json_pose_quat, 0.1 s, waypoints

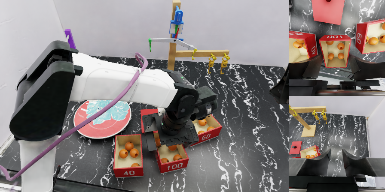R 334 -295 210, 92 13 -37, 14 -99 0, 42. L 209 -1 55, 31 12 -94, 37 -93 0, 89. Camera -106 12 552, 72 13 -68, 16 -99 -2
{"right": {"position": [0.334, -0.295, 0.210], "rotation": [0.040, -0.826, -0.056, -0.560], "gripper": 0.042}, "left": {"position": [0.209, -0.001, 0.055], "rotation": [0.031, -0.968, -0.183, -0.166], "gripper": 0.089}}

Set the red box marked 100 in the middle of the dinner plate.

{"right": {"rotation": [0.038, -0.825, -0.054, -0.561]}, "left": {"position": [0.212, -0.001, 0.049], "rotation": [0.036, -0.969, -0.185, -0.161], "gripper": 0.090}}
